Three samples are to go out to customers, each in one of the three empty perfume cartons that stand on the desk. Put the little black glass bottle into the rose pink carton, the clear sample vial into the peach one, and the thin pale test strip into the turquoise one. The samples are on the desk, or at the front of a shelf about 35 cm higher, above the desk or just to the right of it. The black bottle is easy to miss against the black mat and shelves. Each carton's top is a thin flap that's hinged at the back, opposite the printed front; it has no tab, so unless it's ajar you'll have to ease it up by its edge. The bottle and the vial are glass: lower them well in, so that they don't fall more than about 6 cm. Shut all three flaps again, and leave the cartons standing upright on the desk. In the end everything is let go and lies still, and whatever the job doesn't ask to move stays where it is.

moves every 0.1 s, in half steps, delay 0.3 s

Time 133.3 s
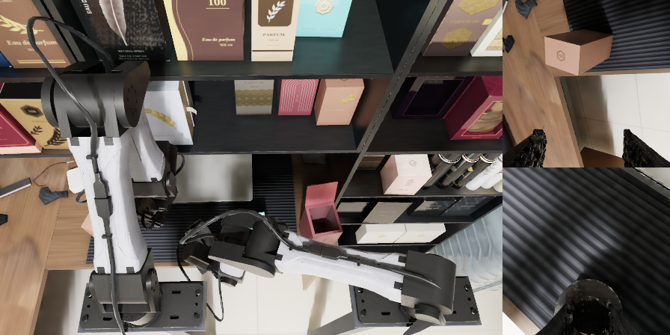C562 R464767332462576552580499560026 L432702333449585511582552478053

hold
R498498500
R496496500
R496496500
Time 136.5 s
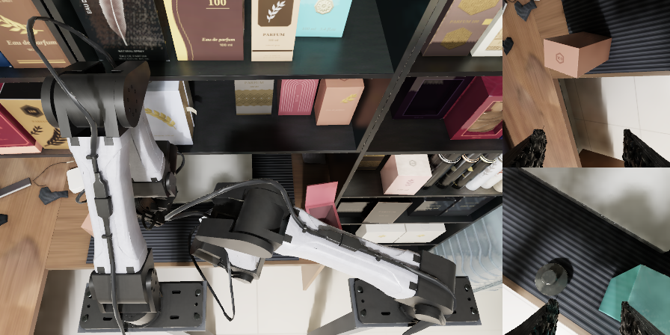C562 R481734330474577558588493548043 L433703334450586512583551479053

R573434532508536508500 L568578501513502475495
R571434531508536510500 L570576511515500473495
R571436531508534510500 L569576517517498471500
R545446528510526508500 L553554519515498477500
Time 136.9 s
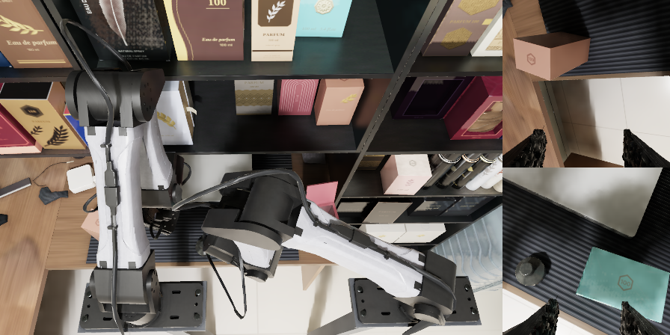C562 R491728330480578560592493539043 L437711331456589512586546479053

R547448528510526508500 L553554513509500476500
R553446527508528506500 L556558509505500476500
R571440525508532506500 L562572503499502472500
R555450525508526504500 L548554494497502478500
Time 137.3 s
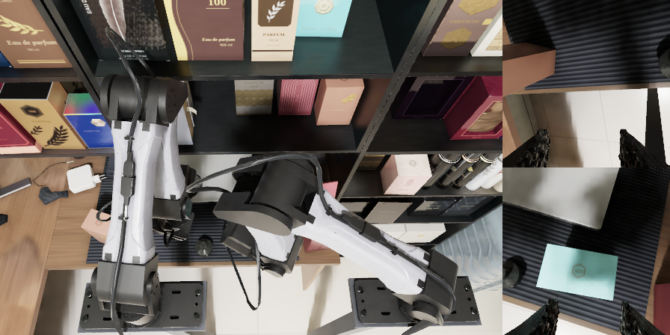C562 R504722332488578561597496524043 L446723331467593516592536481048

R555452523508526504500 L547552490491502478500
R561452523508526504500 L550556492487504477500
R575444524506530504500 L557570485479506475500
R557454521506524502500 L545554474479506481500
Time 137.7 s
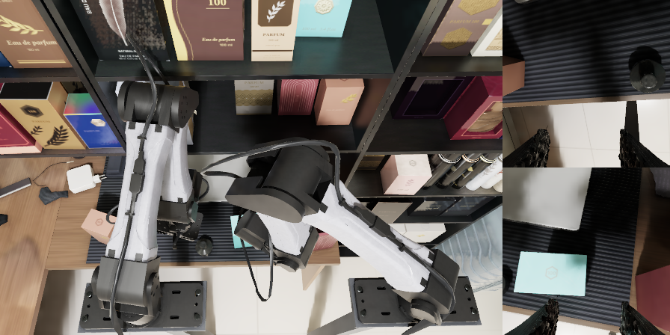C562 R514717333493579561599499512043 L453731333477596517595526482048

R555456519506524502500 L540552458473508481500
R559456517506524502500 L540556452469508480500
R581450518504528502500 L545570448465508478500
R563462515504522502500 L536554452471508483500
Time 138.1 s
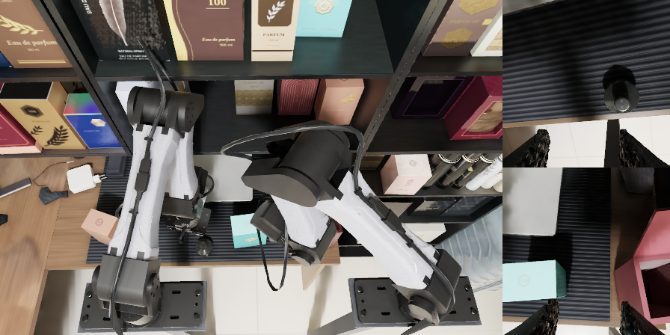C562 R524712335500579561600501500043 L459738338487598517597516480048

R557462515504520502500 L526546449473508487500
R557462513502520504500 L520544449476508491500
R572454511500524504500 L518554451476508493500
R556464511500518504500 L514542455480508495500
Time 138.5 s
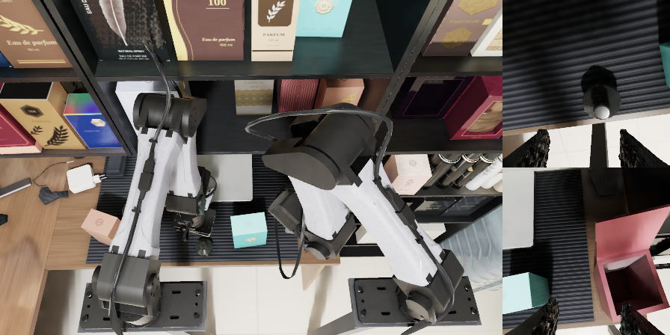C562 R535707336507579561599501487043 L463746338496599510597506478048

R552468509500516502500 L512534455482506497500
R558468505498516502500 L510528454484506497500
R576462506496520502500 L510532458486506497500
R558468505498512500500 L508526456486506497500
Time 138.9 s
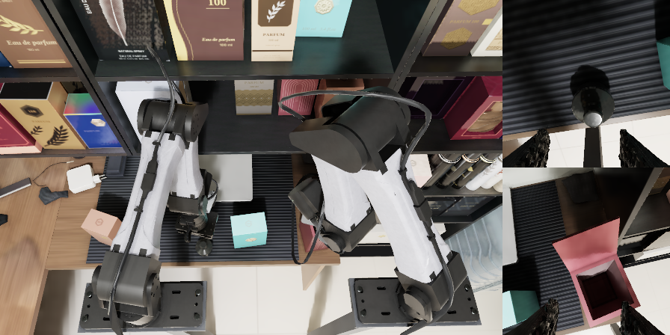C562 R545702338513579559596504474043 L465751338498600506597503478048

R554472503496510498500 L508520456486506497500
R560474499494510498500 L508514458486506497500
R576466502492516500500 L508514460486506499500
R560476497492512498500 L508514460486506499500
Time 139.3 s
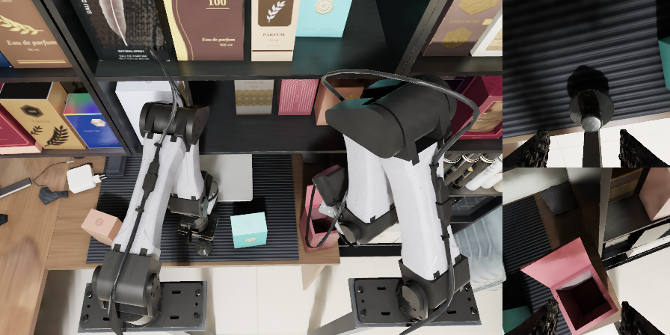C562 R556698340518580557592507461043 L465754337499600505597502477048

R557480491488508497500 L506514458486506499500
R561482483484508497500 L506510460488506499500
R581474486484516497500 L501506472490504500500
R559482485486510497500 L501502486
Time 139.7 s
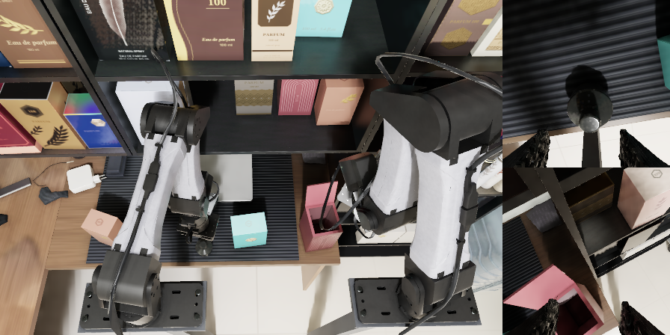C562 R566693342523580556586510450043 L466755336499600504597502477048

R553488481482506497500 L500500496
R559486481482508499500
R575476490484516501500
R552478499488510499500
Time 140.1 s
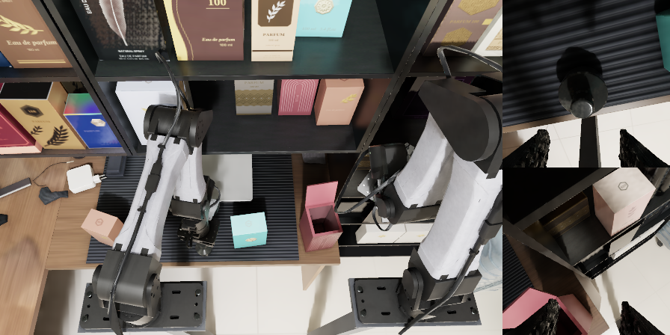C562 R578688343528581551580510441043 L466756332499600499597500475048

R548480500488506501500
R554480497486508503500
R574470498488516503500
R552474503490510502500
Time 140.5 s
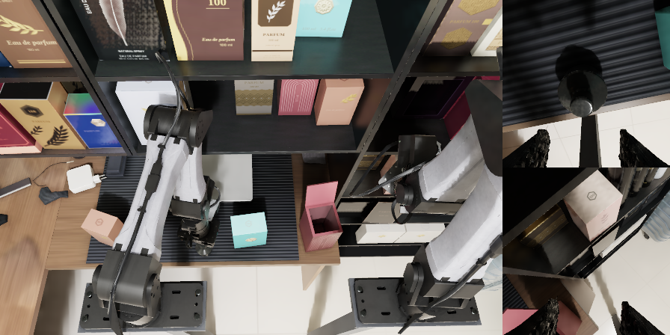C562 R588685342532583545573509432043 L466756332499600498597500475048

R544476500490506502500
R542480496488506503500
R552476499490510504500
R548472504492510502500
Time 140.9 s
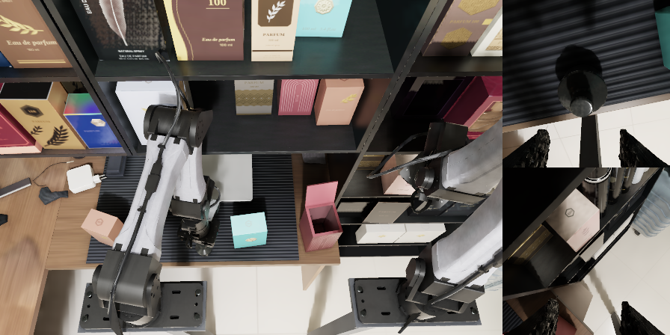C562 R599682343536585540565508424043 L466756332499600498597500475048

R534474504492504502500
R518480501492500502500
R516482501494500502500
R516480503496500502500
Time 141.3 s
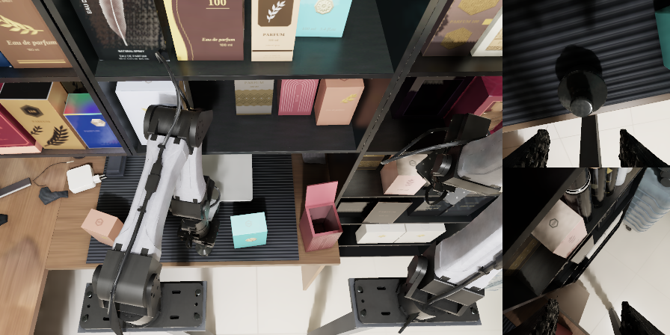C562 R607680343537586534558507419043 L466756332499600498597500475048

R520478505496502502500
R520478507
R518478507498500500500
R516480505498500500500
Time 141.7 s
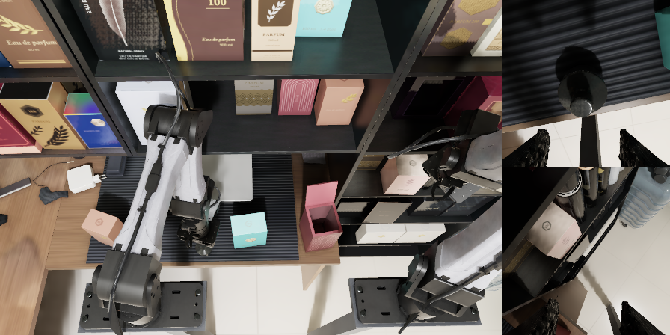C562 R610679342537587531556506417043 L466756332499600499597500475048

R516480503
R512480505
R508482506
R504482506
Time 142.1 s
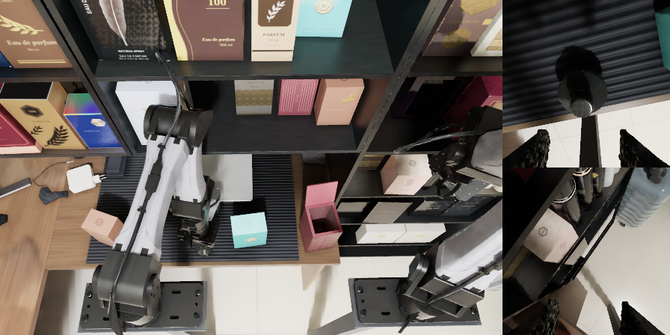C562 R612678342538588530553506416043 L466756332499600499597500475048

R504482508
R504482508
R504482508
R504484506
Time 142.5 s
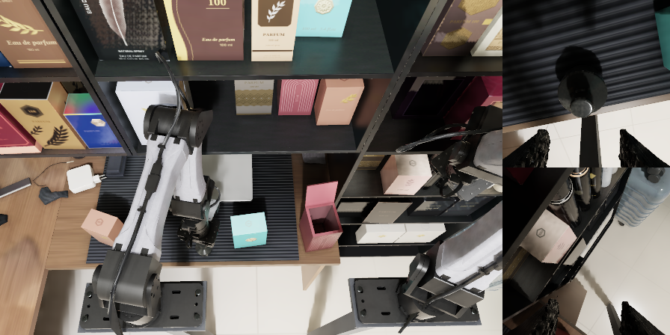C562 R613678342537588529553506415043 L466756332499600499597500475048

R502490502
hold
hold
hold
